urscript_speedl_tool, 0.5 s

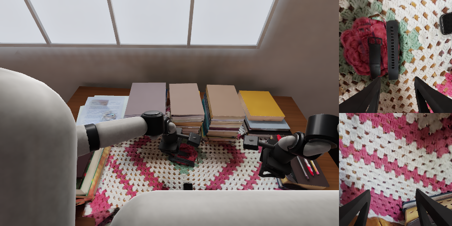R 322 541 265, -14 99 4, 40 2 92, 57. L 26 590 354, 23 97 -7, -28 0 -96, 43. Base. Camera 672, 0 72 69, 100 0 0

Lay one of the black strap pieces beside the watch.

speedl(in_tool([-0.080, 0.054, -0.034, -0.03, 0.04, 0.13]), a=5) # right
rq_move(89) # right
speedl(in_tool([0.000, -0.001, 0.000, 0.00, 0.00, 0.00]), a=5) # left
rq_move(133) # left
set_base([0.000, 0.000, 0.000])
